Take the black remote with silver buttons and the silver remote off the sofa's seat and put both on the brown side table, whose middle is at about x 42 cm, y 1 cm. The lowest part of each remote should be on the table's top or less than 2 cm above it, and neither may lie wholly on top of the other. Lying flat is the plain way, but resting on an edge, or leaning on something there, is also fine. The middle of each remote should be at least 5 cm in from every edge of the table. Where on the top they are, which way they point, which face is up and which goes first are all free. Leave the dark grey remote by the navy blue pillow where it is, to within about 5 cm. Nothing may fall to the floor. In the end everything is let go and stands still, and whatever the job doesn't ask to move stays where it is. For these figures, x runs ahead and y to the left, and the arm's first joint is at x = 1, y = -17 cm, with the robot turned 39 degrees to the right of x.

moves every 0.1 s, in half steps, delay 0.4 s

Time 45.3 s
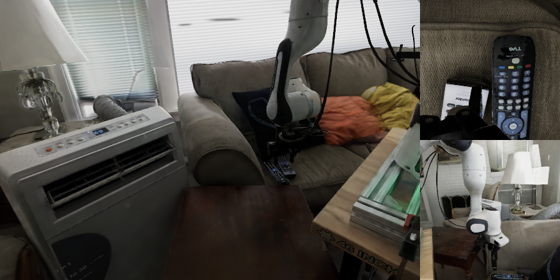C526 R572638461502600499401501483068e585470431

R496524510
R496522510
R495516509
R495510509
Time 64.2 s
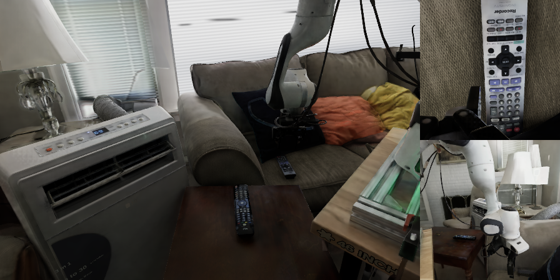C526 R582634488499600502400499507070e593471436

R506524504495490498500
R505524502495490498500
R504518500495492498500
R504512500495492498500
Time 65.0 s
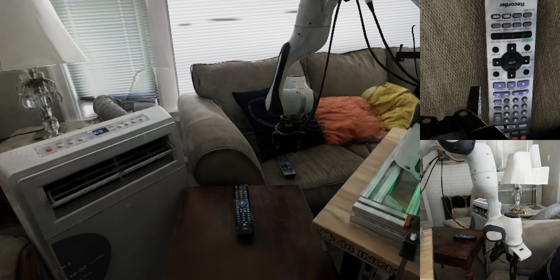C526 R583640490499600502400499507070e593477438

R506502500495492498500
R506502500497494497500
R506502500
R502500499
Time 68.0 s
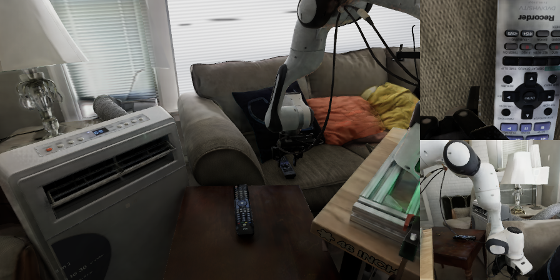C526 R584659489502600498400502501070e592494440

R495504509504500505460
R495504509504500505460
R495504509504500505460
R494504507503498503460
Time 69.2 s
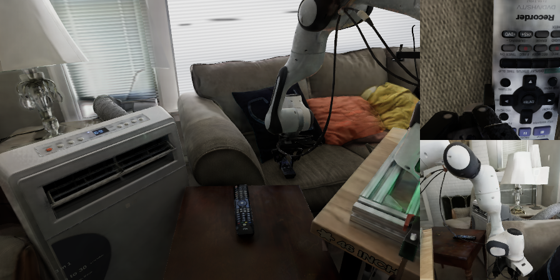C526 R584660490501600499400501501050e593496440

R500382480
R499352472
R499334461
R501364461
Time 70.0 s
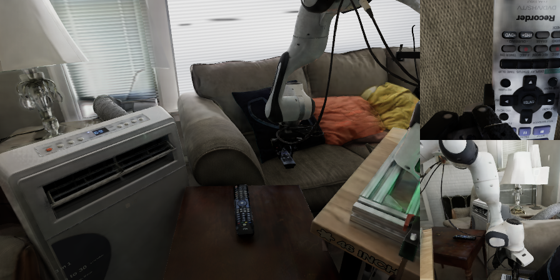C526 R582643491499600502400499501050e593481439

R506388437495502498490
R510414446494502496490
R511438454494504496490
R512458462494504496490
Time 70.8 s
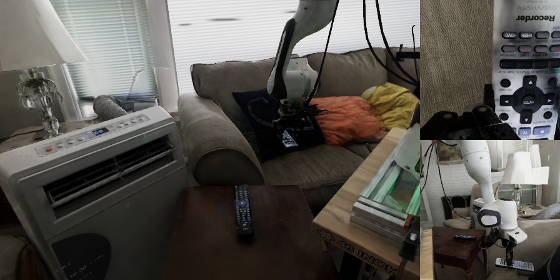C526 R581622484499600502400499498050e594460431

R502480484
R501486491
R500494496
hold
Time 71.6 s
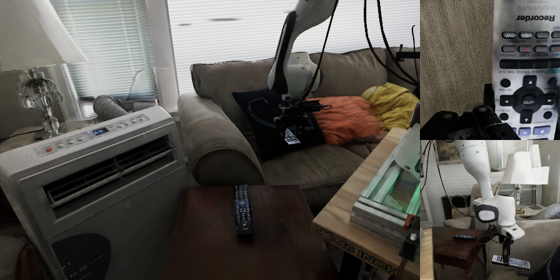C526 R582618480500600499400500500050e593455428

R500508504
R500508504
R500508504
R498506505
R499506507
R499504507
R498502505
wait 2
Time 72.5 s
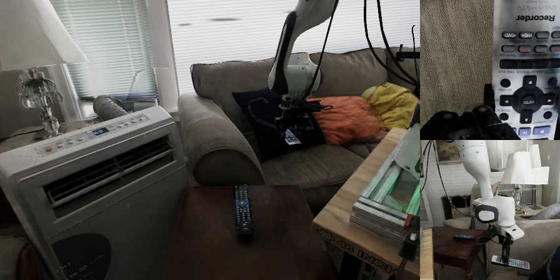C526 R582618480500600499400500500050e593455428

hold
hold
hold
R494492476
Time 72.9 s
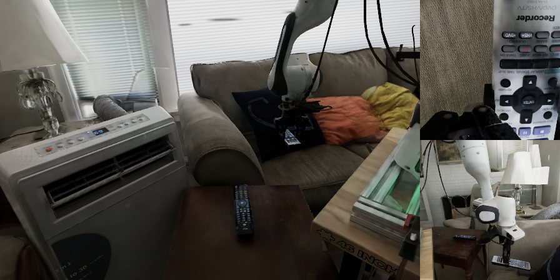C526 R582619481500600499400500500050e593456428

R488484451
R481478423501502502490
R473468405
R472458397
R470454393
R470452393
R470454393504502500490
R479460415
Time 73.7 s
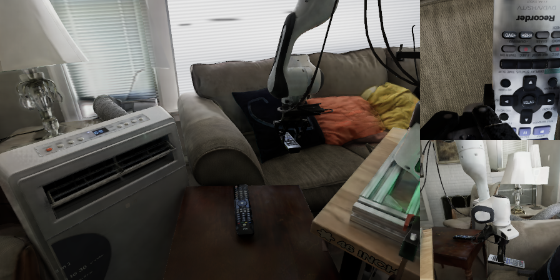C526 R579619471500600498400500501050e592454426

R479462415
R479464413503504501490
R474466407
R480468422
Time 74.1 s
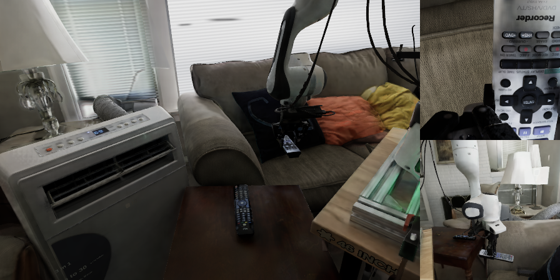C526 R573616457499600498400499501050e589449421

R479470420505502502490
R476470417
R473470410
R479472424
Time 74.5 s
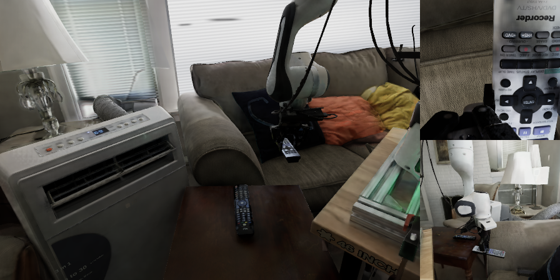C526 R569614446499600498400499502050e587446417

R478474422
R476476421504502500490
R472476412
R480478426
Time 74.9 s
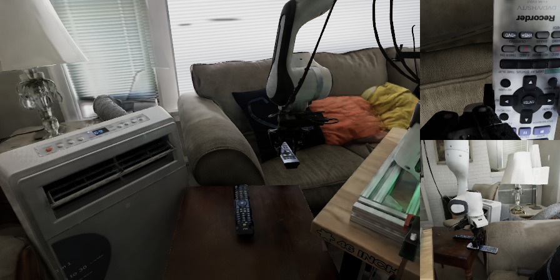C526 R564613434498600499400498503050e585445414

R479480424
R478482422504502500490
R473484416
R479484431
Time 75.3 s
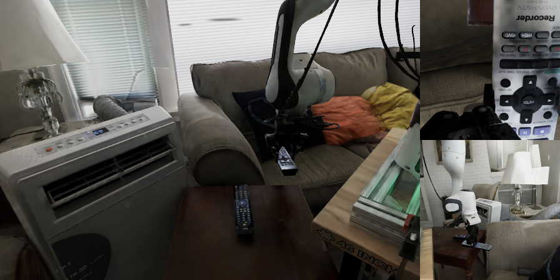C526 R559612423497600499400497504050e581445410

R480490428
R479494424
R476498417
R482500432
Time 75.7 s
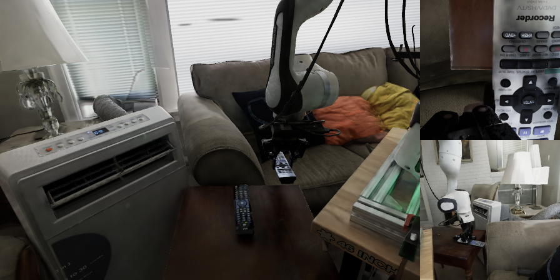C526 R554611412497600499400497504050e577444405

R483506429
R482510427
R480512428
R476524423
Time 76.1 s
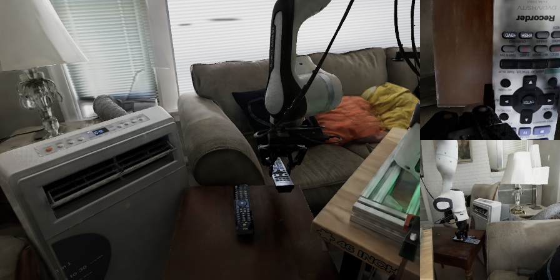C526 R550611402497600499400497505050e573445400

R476534421
R482544436
R491554452
R497554473
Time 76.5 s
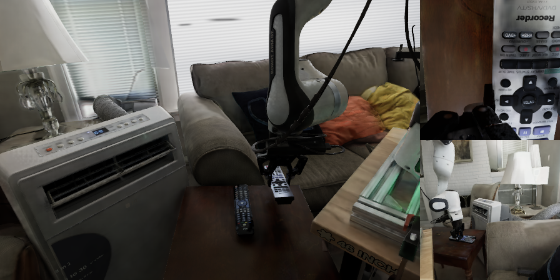C526 R546612390497600499400497504050e567447394

R501552487
R500544496
R499536498
R500526500e482530493
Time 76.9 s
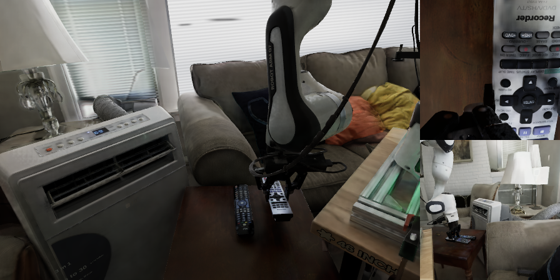C526 R543617381497600499400497504050e561453391

R501520502e485522489
R504516505
R503512503
R503508503505498502524
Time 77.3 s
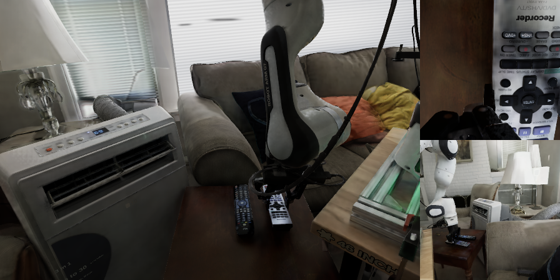C526 R543623380498600499400498505050e557460393

R503504501505498502524
R503504503504498500524e491504484
R505502502504498500517
R505502502504498500509
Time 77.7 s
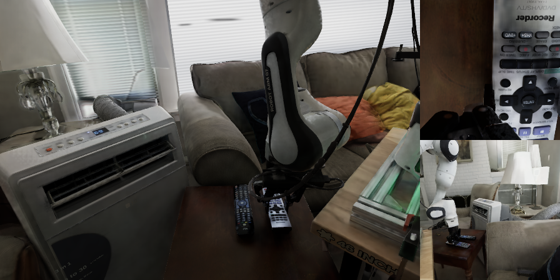C526 R543625380497600499400497506050e556462393

R506500500
R506500500
R506500500
R507498501
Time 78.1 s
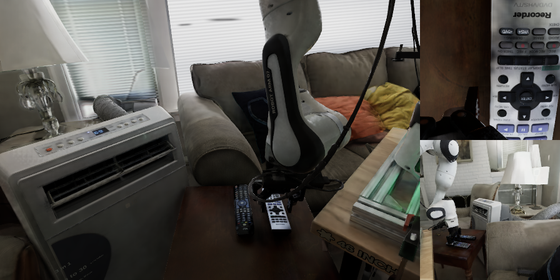C526 R543626380497600500400497506073e556463392

R504498500
hold
hold
R500484500
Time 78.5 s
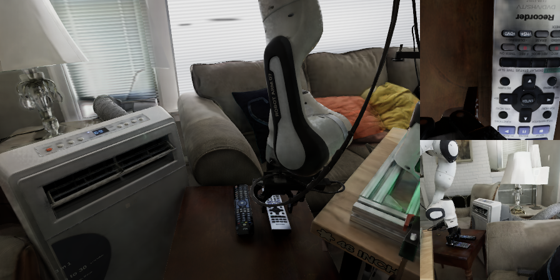C526 R543626380497600501400497505073e555463391

R500470500
R500446500
R500422500
R501396497497500499507
R502376490497502497507
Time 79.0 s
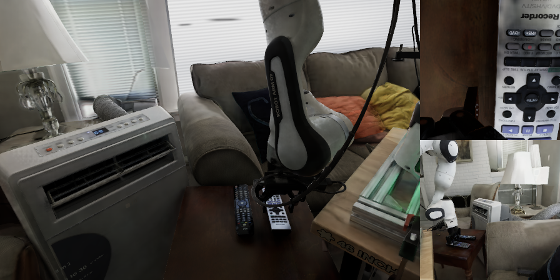C526 R544626380497600502400497505073e556462391

R503372486495500498510
R503372486496498500505
R506388489496498500507
R510404492
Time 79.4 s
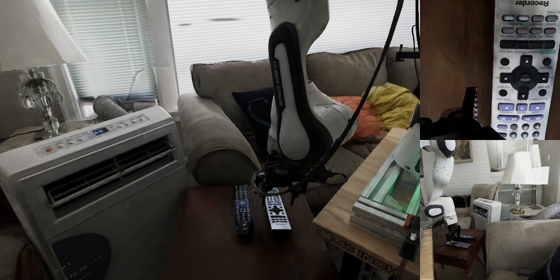C526 R544617382496600503400496506080e560453386

R510432492
R506456489495498498500
R506474489495498498500
R507486491495498498500
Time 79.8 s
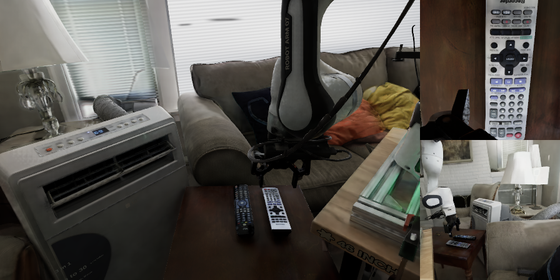C526 R543604381496600503400496506087e568439377

R504490490493500499500
R502492490493500499500
R501490491
R498492494
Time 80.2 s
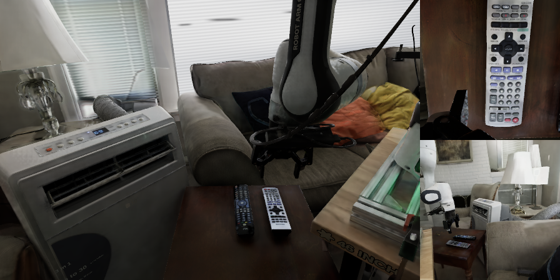C526 R543598382496600504400496505088e575432370

R497494497
hold
hold
hold
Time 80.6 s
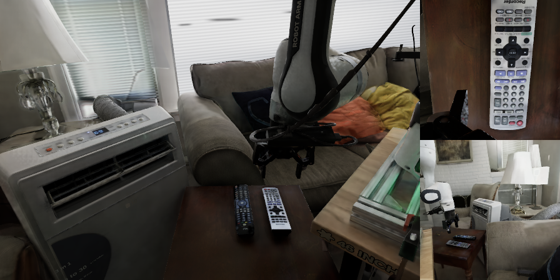C526 R544597380497600502400497506088e576432370

hold
hold
hold
hold
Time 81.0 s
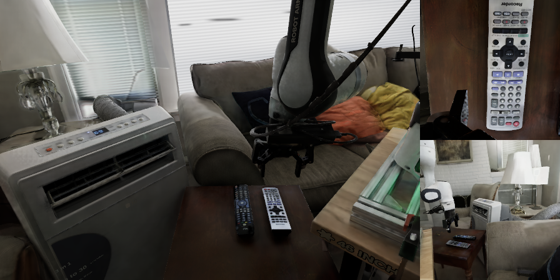C526 R544597380497600501400497505088e577431370

hold
hold
hold
hold
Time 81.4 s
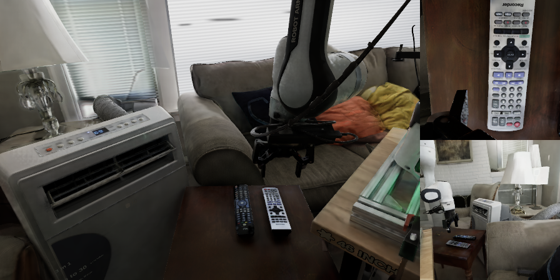C526 R544597380497600501400497505088e577431370

hold
hold
hold
hold
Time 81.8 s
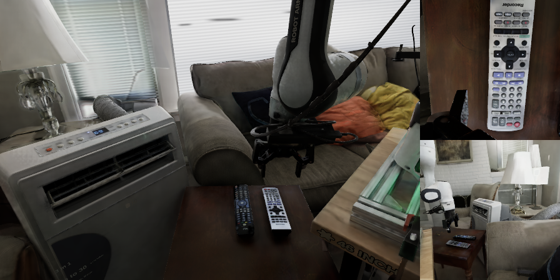C526 R544597380497600501400497505088e577431370

hold
hold
hold
hold
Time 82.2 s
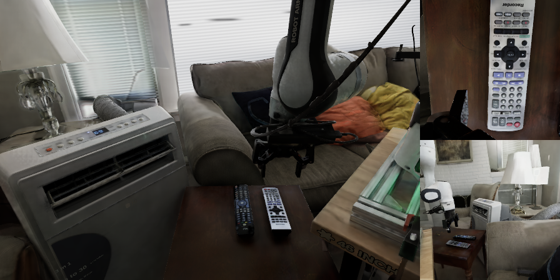C526 R544597380497600501400497505088e577431370

done
